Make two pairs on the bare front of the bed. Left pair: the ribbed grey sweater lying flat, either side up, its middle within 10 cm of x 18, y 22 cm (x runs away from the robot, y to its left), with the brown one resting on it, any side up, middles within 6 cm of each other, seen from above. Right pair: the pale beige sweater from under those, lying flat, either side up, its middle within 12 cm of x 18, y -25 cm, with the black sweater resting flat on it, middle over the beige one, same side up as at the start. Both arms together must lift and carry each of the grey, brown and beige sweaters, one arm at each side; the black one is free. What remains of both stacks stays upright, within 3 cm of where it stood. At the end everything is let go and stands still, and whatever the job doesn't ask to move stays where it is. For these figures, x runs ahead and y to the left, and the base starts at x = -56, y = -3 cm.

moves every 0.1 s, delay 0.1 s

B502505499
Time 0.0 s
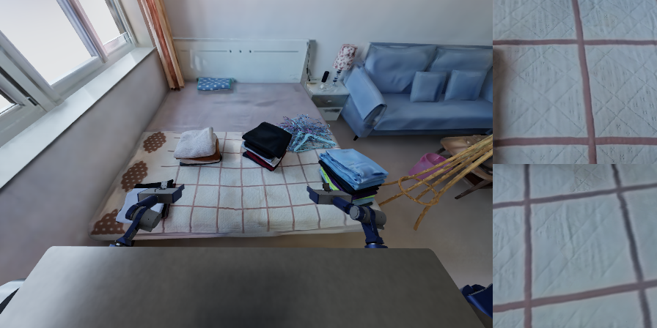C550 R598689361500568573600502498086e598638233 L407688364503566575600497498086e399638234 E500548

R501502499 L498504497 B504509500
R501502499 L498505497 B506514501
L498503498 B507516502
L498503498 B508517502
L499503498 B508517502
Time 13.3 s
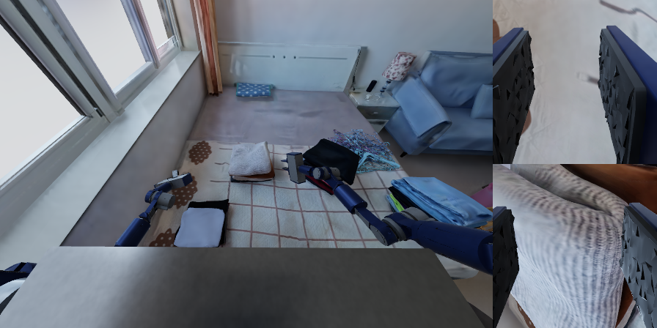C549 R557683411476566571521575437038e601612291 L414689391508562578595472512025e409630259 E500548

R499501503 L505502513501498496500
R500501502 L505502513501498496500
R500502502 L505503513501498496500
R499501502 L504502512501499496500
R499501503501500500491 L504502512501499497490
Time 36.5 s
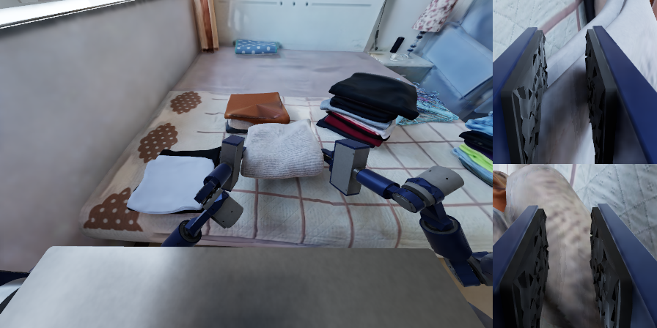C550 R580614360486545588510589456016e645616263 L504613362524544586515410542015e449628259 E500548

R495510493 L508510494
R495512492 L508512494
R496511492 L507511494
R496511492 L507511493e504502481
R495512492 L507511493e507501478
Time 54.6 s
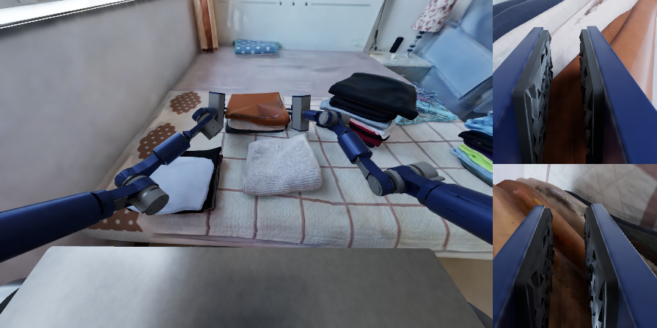C550 R562620446478544587512590458011e601589310 L481616439518546587510411545010e436591307 E500548

R495475499 L507473499
R496472498 L507470498
R496472496 L508471496
R497478492 L509477492
R498484489 L509482489
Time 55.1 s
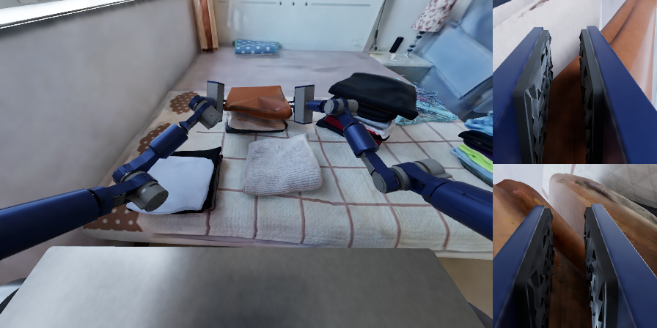C550 R562609445479545587512589457011e603587311 L481605438518546587510411545010e436589308 E500548

R498486488 L509486488
R498486488 L509486488
R498486488 L509486487
R498486488 L509486487
R498486488 L509486488
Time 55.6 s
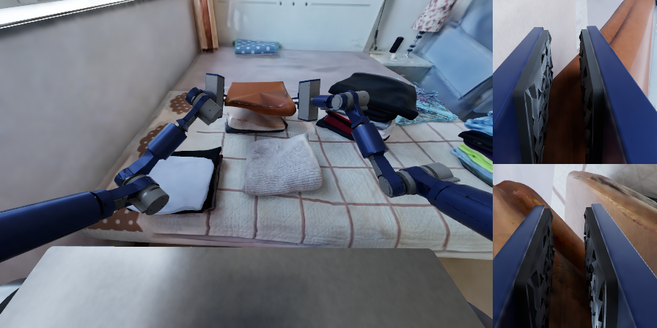C550 R564602439479545587512589457011e608589309 L483596432518546587510411545010e436591307 E500548

R498486487 L509486488
R496492492 L508492492
R495497498 L507498497
R495498499 L506500499
R494498499 L506499499
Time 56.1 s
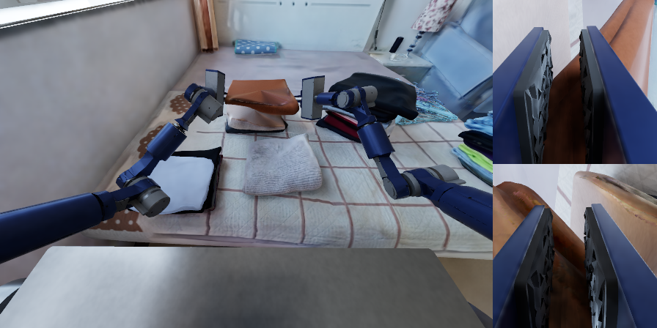C550 R565598436479545587512589457011e611590308 L484592428518546587510411545010e437592306 E500548

R494498499 L506498499
R495499499 L506498499
R494498499 L506499499
R494498499 L506499499
R496497493500499500500 L507499494
R497496487 L509500489
R499496486501500499500 L510501488500502499500
R499496486 L510502488500503499500
R498496486500500500500 L509501488501503499500
R498497486500500499500 L509501488
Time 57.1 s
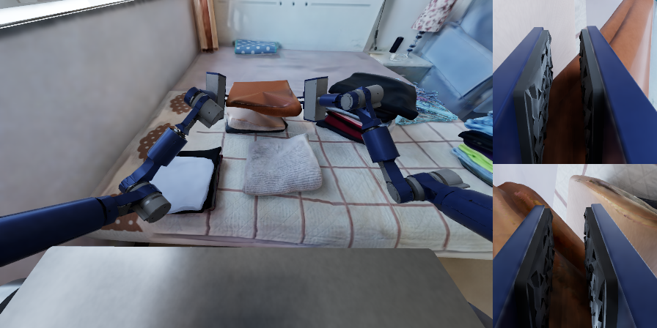C550 R567596430482545587514589457011e614593306 L486593423519545587510411544010e438595304 E500548

R498496486 L509502488501502499500
R497497488 L509501490
R497497488501499500500 L509501490500502498500
R498496487501500499500 L509501488500503498500
R498496486 L510501488
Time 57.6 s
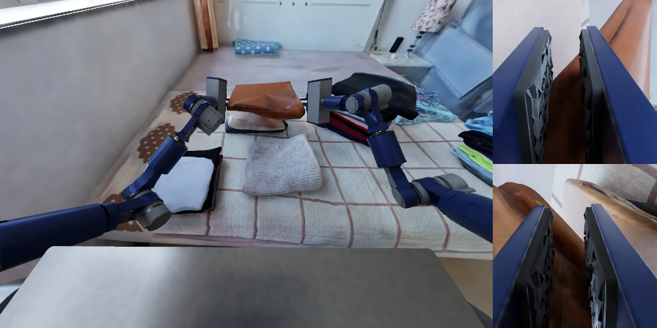C550 R569595423484545588515589457011e618595304 L487594418521545587509410544010e438600301 E500548

R497497486 L510501488
R498497486501499500500 L509501488
R498496485501500499500 L509501488501503499500
R497496486 L510501488501503498500
R497497488 L509501490
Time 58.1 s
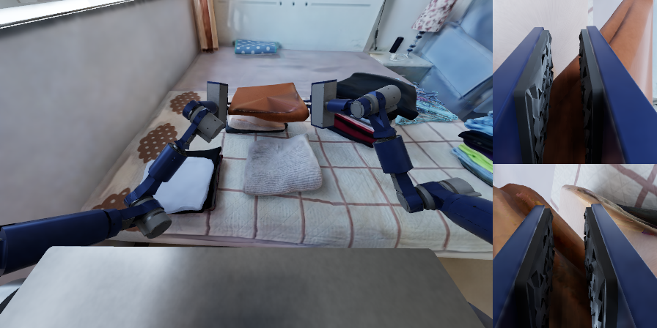C550 R571593416488545589517589458011e622597302 L490595411523544587509410543010e438605298 E500548

R497498488500499500500 L509501490
R497498486500499499500 L509501488
R498497485 L510502487501503499500
R498497486501499500500 L510502488501503498500
R497498486501500500500 L510502488
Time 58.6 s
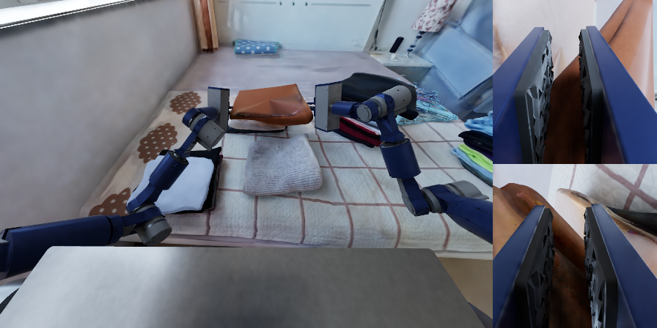C550 R573592410489544589518589458011e625597300 L491596406525543587508410543010e438608295 E500548

R497498486500500499500 L510501488
R498497486 L510501488501503499500
R497498488 L509500490501503499500
R497499488501499500500 L509501490
R498499486 L510501488501503499500
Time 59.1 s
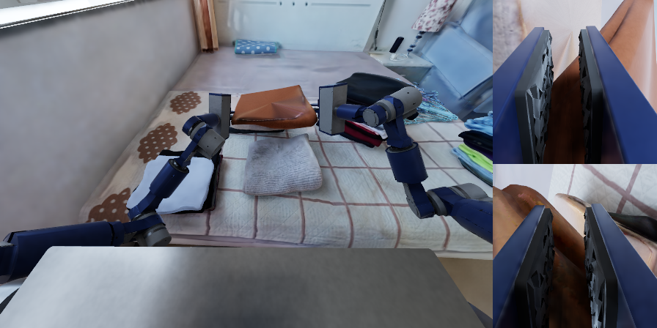C550 R575590403492544590520589458011e628598299 L494598400526543586508410543009e439612292 E500548

R498499485500499500500 L511502488501503498500
R498499485500500499500 L511502488501503499500
R498499486 L510501488
R497500486 L510501488
R497500485501499500500 L511502488501503498500
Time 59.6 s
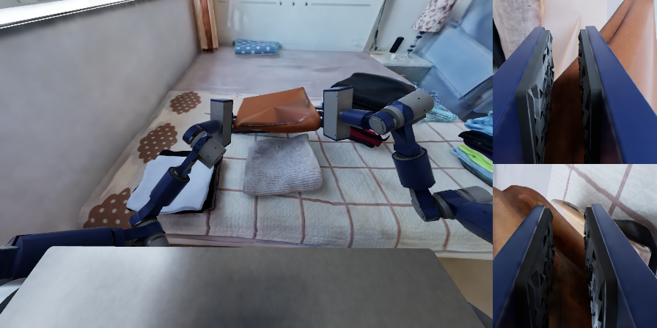C550 R577589396495543590521589459011e631598297 L496600394528542586508410542009e439616288 E500548

R497500487 L510501490501503498500
R497500488500499500500 L510501490
R498500486 L511501489
R498500485500499500500 L511501488501503499500
R498500486500500499500 L511502488501503498500
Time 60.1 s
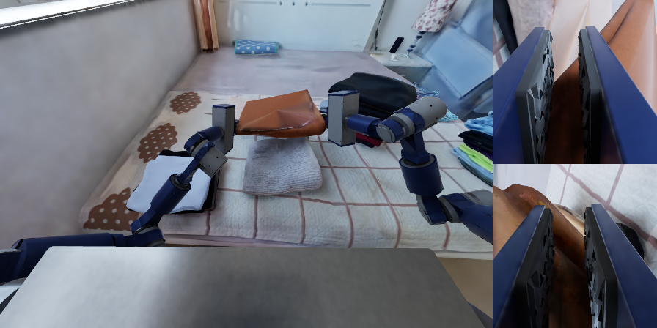C550 R579589390497543590522589459011e633599295 L499602390530542586507409541009e439618285 E500548

R497500486 L511501488501503498500
R498499486501499500500 L511501488501503499500
R498500486 L511501488
R497500488500499500500 L510501489
R497500488 L510501489501503499500
